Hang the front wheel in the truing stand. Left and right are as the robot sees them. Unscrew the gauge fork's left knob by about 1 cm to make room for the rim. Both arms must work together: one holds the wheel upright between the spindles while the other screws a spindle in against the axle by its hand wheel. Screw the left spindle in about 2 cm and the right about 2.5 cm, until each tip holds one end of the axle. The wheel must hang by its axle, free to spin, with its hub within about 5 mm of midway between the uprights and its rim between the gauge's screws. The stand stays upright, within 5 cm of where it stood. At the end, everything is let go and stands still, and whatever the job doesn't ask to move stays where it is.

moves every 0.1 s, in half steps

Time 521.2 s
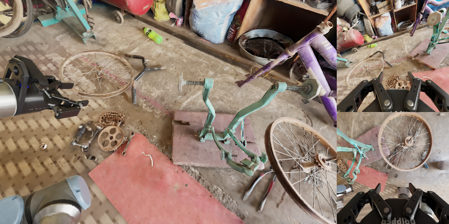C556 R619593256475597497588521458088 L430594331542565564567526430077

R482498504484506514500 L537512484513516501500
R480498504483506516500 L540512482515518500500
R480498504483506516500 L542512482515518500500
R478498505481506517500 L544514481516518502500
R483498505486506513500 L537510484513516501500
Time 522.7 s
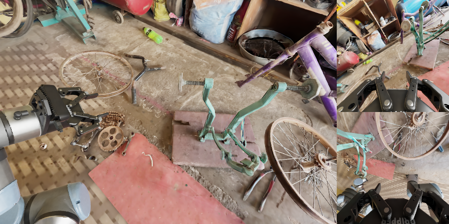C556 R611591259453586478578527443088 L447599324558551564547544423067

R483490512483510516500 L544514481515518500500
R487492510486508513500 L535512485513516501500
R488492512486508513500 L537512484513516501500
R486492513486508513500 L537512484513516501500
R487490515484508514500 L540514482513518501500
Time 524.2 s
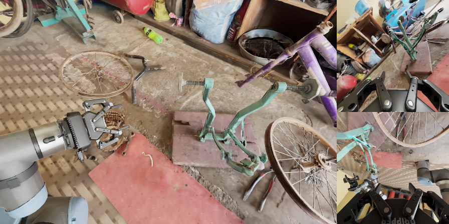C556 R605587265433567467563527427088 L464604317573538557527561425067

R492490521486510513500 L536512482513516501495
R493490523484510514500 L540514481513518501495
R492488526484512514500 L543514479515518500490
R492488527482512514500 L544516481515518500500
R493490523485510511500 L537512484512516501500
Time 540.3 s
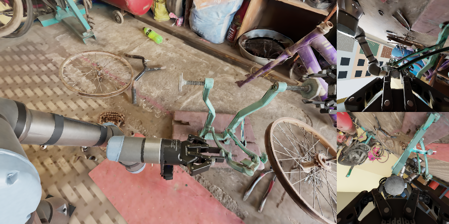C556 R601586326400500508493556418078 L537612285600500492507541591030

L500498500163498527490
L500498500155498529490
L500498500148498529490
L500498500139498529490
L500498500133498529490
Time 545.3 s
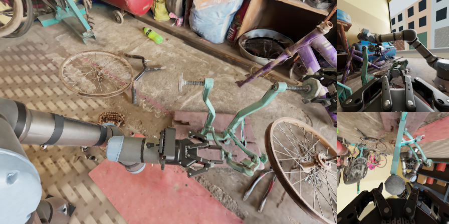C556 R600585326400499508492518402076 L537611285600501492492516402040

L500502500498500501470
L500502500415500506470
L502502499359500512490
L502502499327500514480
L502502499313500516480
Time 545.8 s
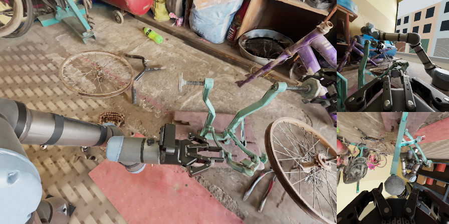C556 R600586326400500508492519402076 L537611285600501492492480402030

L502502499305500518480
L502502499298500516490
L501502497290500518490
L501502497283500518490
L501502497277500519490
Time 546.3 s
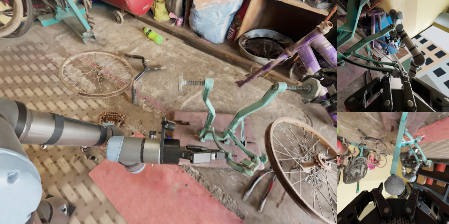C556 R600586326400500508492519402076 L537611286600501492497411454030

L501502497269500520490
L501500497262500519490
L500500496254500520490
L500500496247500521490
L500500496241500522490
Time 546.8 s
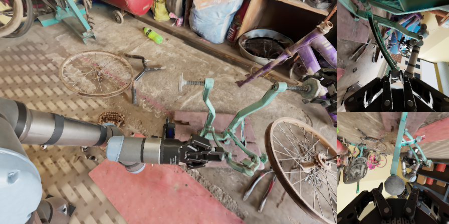C556 R600586326400500508492519402076 L537612286600501492503405532030

L500498496233500523490
L501498497226500522490
L501498497219498522490
L499498498211498524490
L499498498205498524490
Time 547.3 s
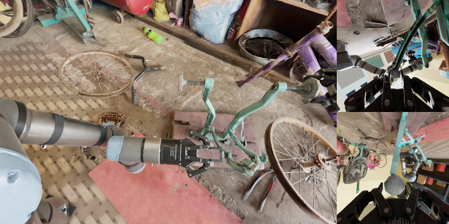C556 R600585326400500508492519402076 L537612285600500492508474596030

L499496498199498525490
L500496500191498526490
L500496500183498525490
L500496500175498526490
L500496500169498527490
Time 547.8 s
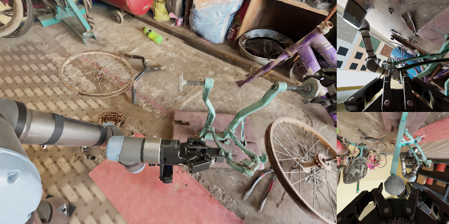C556 R600585326400500508492519402076 L537612285600500492506558581030

L500498500161498528490
L501498502155498529490
L501498502146498530490
L501498502140498531490
L501498502132498532490
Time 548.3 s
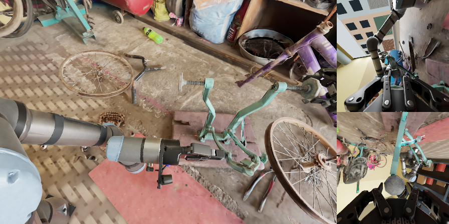C556 R600585326400500508492519402076 L537611285600500492500600506030

L501500502126498533490
L501500502165498528490
L501500502206498526490
L501500502247498521490
L501500502288498519490
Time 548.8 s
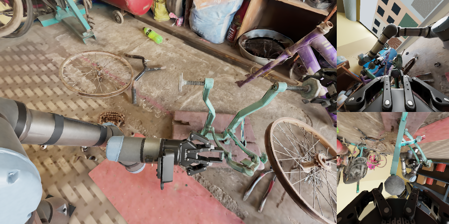C556 R600585326400500508492519402076 L537611285600501492493568427030

R501500502547500497500 L501502502376498511514
R500500500593500492500 L501502502464500503510
R500500500588500492460 L501502502550500495510
R500498500567500495460 L501502502618500490510
R500498500492500501460 L500502500660500487507
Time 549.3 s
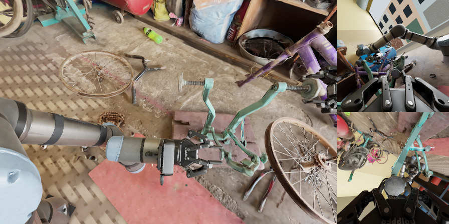C556 R600586326400500508493549413070 L537611285600501492493558419041

R500498500424500507490 L500502500682500486500
R500498500370500511460 L501502502692500484500
R500498500336500515460 L501502502698500483500
R500498500319498516460 L500502500707502484500
R500498500313498516490 L502500499713502483500
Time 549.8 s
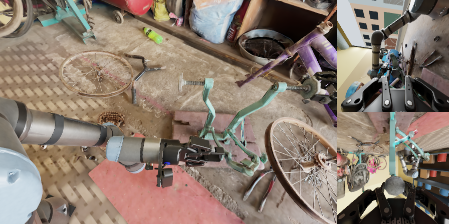C556 R600586326400499508492490401065 L537611285600500492499600493040

R500498500355498513514 L502500499721502482500
R500498500399500509511 L502500499728502481500
R500498500487500499511 L500500500736502480500
R500498500563500494511 L500500500744502479500
R499498498624500489507 L500500500750502478500
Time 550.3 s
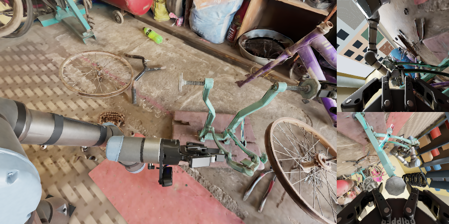C556 R600586326400499508493456410076 L537611285600500492506568573040

R499496498662500486500 L501500502759502478500
R499496498679500485500 L501500502765502478500
R499496498689502483500 L501500502772502477500
R499496498645502487460 L500500500780502476500
R499496498601502491460 L502500499786502475500
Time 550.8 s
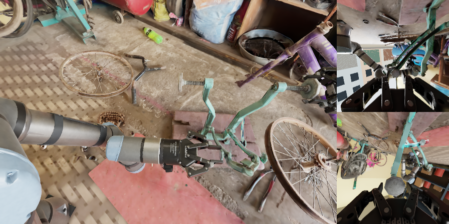C556 R600586326400499508492536407076 L537612285600500491509487599040

R499496498514500498460 L502500499795502476500
R499496498439500505490 L502500499803502474500
R499496498378500510460 L502500499809502474500
R499496498343498514460 L502500499818502472500
R499496498324498516460 L502500499824502472500
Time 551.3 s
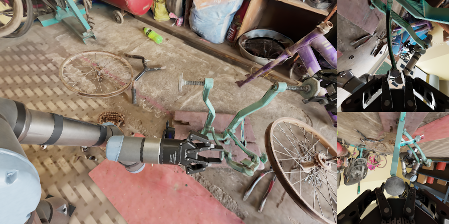C556 R600586326400499508492507401066 L537612285600500491505415552040

R499496498313500516490 L502500499833502472500
R500496500359500512514 L502500499839502472500
R500496500403500508510 L500500500845502471500
R500496500489500500510 L500500500854502470500
R500496500566500495510 L500502500860502469500
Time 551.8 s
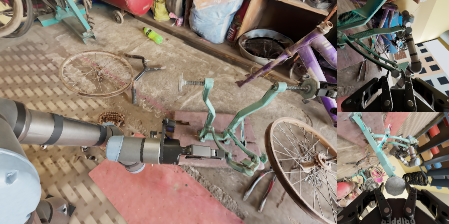C556 R600586326400499508493449414073 L537611285600501491498406467040

R499496498624500489506 L499502498869502470500
R499496498662500486500 L499502498875502469500
R500498500632500488500 L500502500835502472500
R500498500594500491500 L500502500795502476500
R499498498557500495500 L500502500755502478500
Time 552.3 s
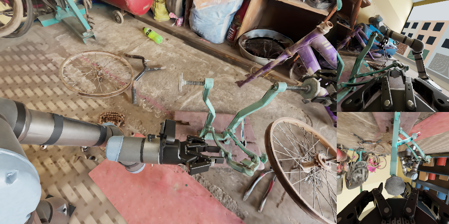C556 R600586326400500508492510401076 L537611285600501491492466406040

R499498498530500498500 L500502500713500483500
R499498498515500500500 L500502500673500486500
R499496498506500499500 L500502500633500490500
L500502500593500492500
L502502499555500496500
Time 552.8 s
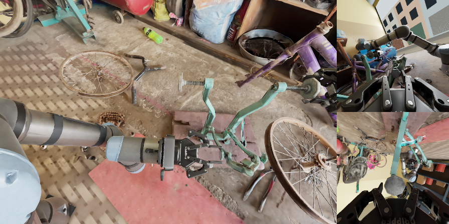C556 R600586326400499508492520402076 L537611285600501492492540409040

L502502499527500497500
L502502499464500503470
L502502499409500507470
L502502499361500513470
L500502500330500515490
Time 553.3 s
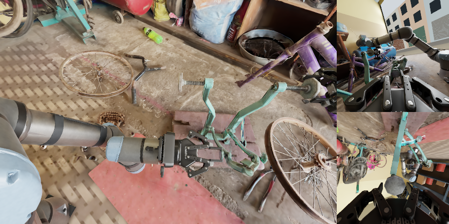C556 R600585326400500508492519402076 L537611285600501492492518402031

L500500500313500516479
L500500500304500516479
L500500500296500517479
L500500500288500519490
L500500500279500518490
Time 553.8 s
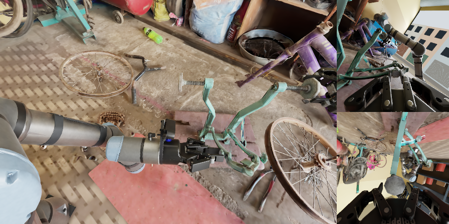C556 R600585326400500508492519402076 L537611286600501492494437423031

L501500497271500520490
L501500497262500521490
L501500497255500520490
L501500497247498521490
L501500497239498522490
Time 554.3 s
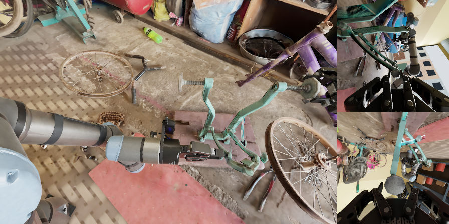C556 R600585326400500508492519402076 L537612286600501491500400498031

L501500497230498522490
L501500497222498523490
L499498498214498525490
L499498498205498524490
L499498498197498526490
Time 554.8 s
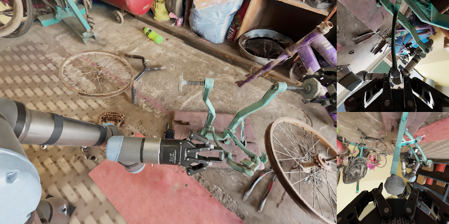C556 R600585326400500508492519402076 L537612285600500492507434575031

L499498498188498525490
L499498498182498526490
L499498498173498527490
L500498500165498527490
L500498500156498528490
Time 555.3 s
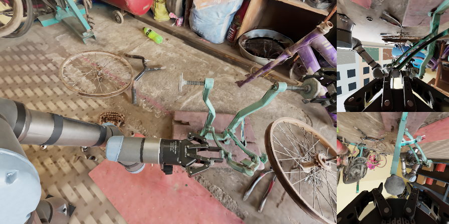C556 R600585326400500508492519402076 L537612285600500492508514599031

L500498500148498529490
L500498500139498529490
L500498500131498530490
L500498500123498532490
L500498500114498531490
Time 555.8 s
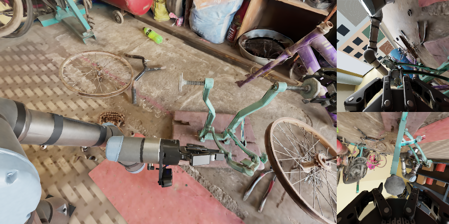C556 R600585326400500508492519402076 L537612285600500492504580560031

L500498500106498533490
L500498500098498534490
L501498502090498535490
L501500502129498531490
L501500502170498529490
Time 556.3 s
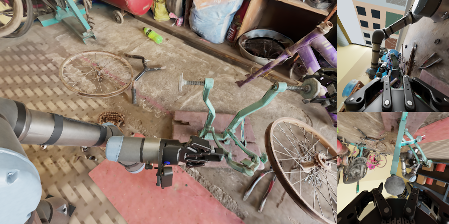C556 R600585326400500508492519402076 L536611285600501492497595470031

L501500502209498524490
L501500502249498520490
R500500500547500497500 L501500502336498515514
R500500500593500492500 L501500502424500507509
R500500500586500493460 L500500500511500500509
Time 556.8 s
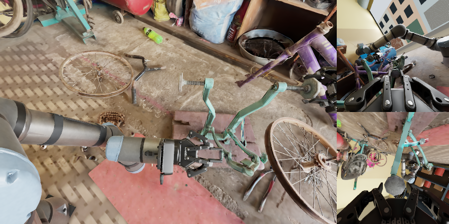C556 R600585326400500508492534406076 L536611285600501492492548413032

R500500500567500495460 L500502500591500493509
R500500500492500501460 L500500500645500487506
R499500498424500507490 L500500500673500486500
R500500500370500511460 L500500500685502484500
R500500500335500513460 L500502500693502483500
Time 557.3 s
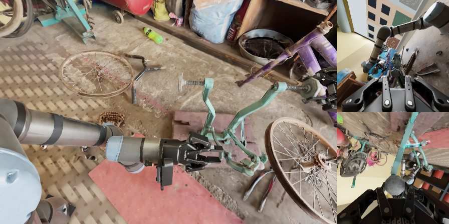C556 R600585326400499508492525404062 L536611285600501492497592462040

R500500500319500516460 L502502499700502483500
R500500500310500515490 L500502500706502482500
R500500500352500512515 L501500502712502481500
R500500500397500508515 L501500502719500481500
R499500498483500501515 L501500502723500481500
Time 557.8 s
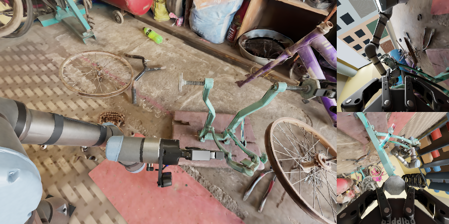C556 R600585326400499508493451413064 L536611285600500492504587550040

R499500498561500495515 L501500502729500480500
R499500498622500490511 L501500502736500480500
R499498498660500487500 L501500502742500479500
R499498498679500485500 L500500500748502479500
R500498500687500484500 L502500499755502480500
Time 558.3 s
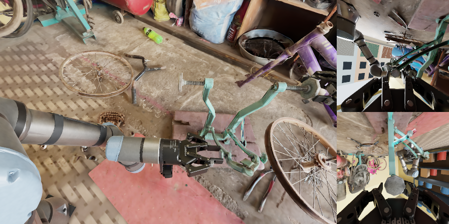C556 R600585326400499508492504400076 L536611285600500492508514599040

R500500500643500488460 L502500499762502479500
R500500500601500491460 L502500499768502479500
R499500498515500500460 L502500499774502478500
R499500498437500506490 L501500497782502477500
R499500498376500511460 L501500497789502476500
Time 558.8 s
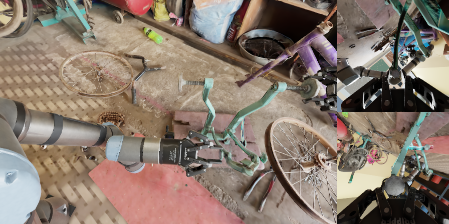C556 R600586326400500508493539408065 L537612285600500491507431572040

R500500500338500514460 L499500498795502476500
R500500500321500515460 L499500498801502475500
R500498500313500516490 L500500500808502475500
R500498500355500513514 L500500500814502474500
R500498500399500509511 L500500500820502474500
